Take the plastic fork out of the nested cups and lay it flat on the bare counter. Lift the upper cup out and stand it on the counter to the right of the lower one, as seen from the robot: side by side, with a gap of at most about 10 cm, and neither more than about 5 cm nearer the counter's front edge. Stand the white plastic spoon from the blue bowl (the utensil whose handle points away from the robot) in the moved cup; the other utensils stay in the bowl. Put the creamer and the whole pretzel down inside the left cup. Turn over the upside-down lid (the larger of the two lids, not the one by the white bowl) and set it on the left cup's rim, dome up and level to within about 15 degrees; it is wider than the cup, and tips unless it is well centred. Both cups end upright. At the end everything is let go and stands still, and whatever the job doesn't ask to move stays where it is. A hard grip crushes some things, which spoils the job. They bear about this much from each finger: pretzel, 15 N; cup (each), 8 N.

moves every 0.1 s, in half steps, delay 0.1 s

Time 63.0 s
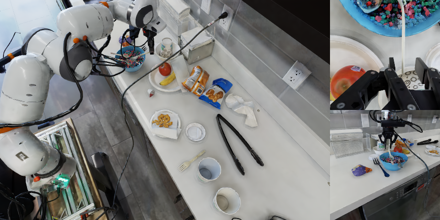C559 R477701462500600500488500599036e415610361

R495492496
R495494496
R496496499
hold
hold
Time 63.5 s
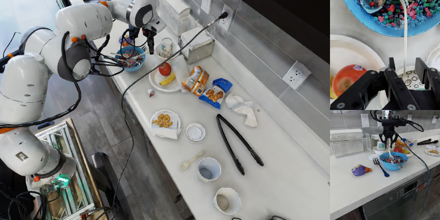C559 R477700462500600500488500599036e415609361

hold
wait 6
R499502502499500502463
R501502503500500500463
R501502503500500500467
R501502503500500500477
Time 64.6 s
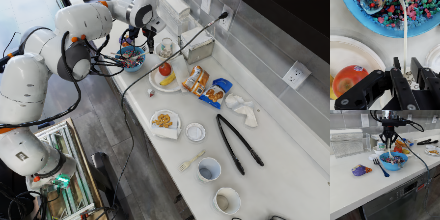C559 R477700462500600500488500599013e415609361

R501502503500500500487
hold
hold
hold
hold
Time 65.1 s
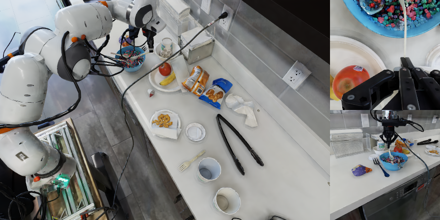C559 R476700462500600500488500599003e415609361

hold
hold
hold
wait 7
R499480497
R499458497
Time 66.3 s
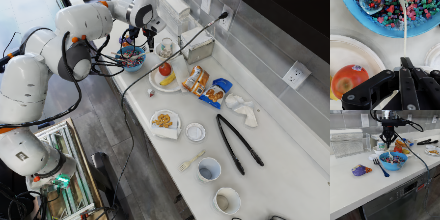C559 R477700462500600500488500599003e415609361

R499434497
R497414495
R496394486
R491382476499500497497
R487370448500500494497
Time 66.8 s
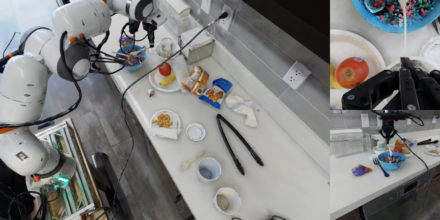C559 R478689463501600501488499599003e414606359

R484362422499500489497
R487366387496502484497
R492372357495504482497
R507398328493508477497
R521422310491512474497
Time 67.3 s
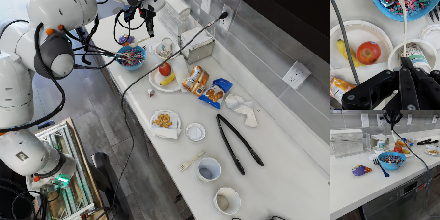C559 R480665451510600502490499600003e407593349

R537448300492518470497
R544468296495522469497
R545476298495524469497
R544480302497524470497
R543478306497524468497
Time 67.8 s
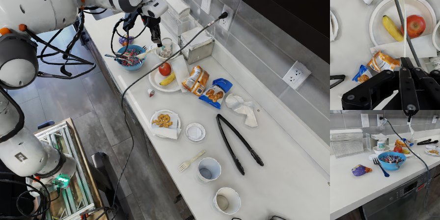C559 R494657419526596495503504600003e398580331

R542476310497524468497
R541474312497524468497
R540474316497522468497
R541474318499522468497
R542476323499522468497
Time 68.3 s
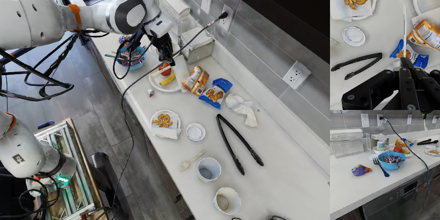C559 R508652386541590487519505598003e391574317

R543478325499520468497
R545482328499518470497
R546486330498516472497
R547488333498516474497
R549492335499514477497
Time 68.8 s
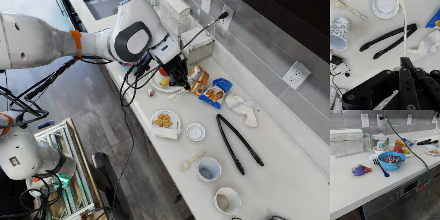C559 R522649353553582478533503594003e387573308

R549496339498512479497
R553500343498510480497
R554504345497508482497
R559510349498506485497
R565516350498502487497
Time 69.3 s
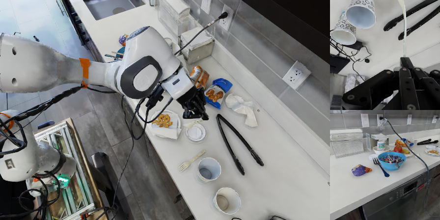C559 R535648321559575472542500591003e388573304

R571522352495500490498
R577522352494500492497
R583520354492498491498
R588518356492498491498
R590520356494498492498
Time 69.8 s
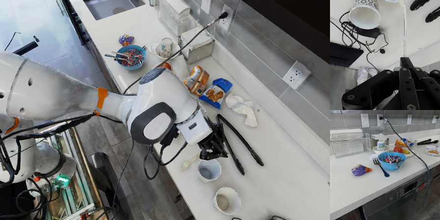C559 R548652290562571469545500589002e397575304

R592522357494500492498
R589520366496500492498
R584520377496498492498
R568516408495498494498
R553512437495496494498
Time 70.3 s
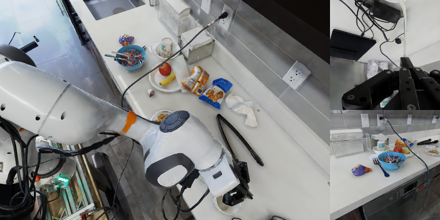C559 R562655261564568465548500588002e412581304

R535506473
R522502496
R512500508
R505498510
R501498509
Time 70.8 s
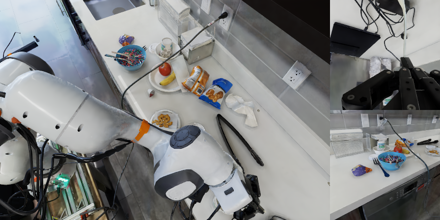C559 R566656258565567464548501588002e417584303

R500500506
R497500503
R497500503
R495500503
R495500503
